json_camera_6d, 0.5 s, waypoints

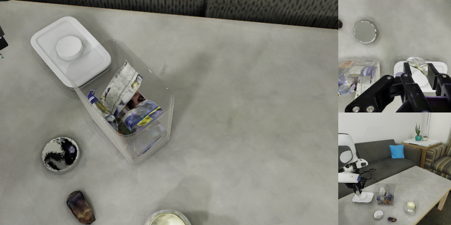R -251 -108 483, 0 45 89, -65 -68 34, 30. Camera 579, -1 -45 -89
{"arm": {"position": [-0.251, -0.108, 0.483], "rotation": [-0.763, 0.576, -0.293, -0.646, -0.681, 0.344], "gripper": 0.030}}

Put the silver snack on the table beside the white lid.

{"arm": {"position": [-0.262, -0.066, 0.578], "rotation": [-0.758, 0.581, -0.295, -0.652, -0.674, 0.347], "gripper": 0.000}}
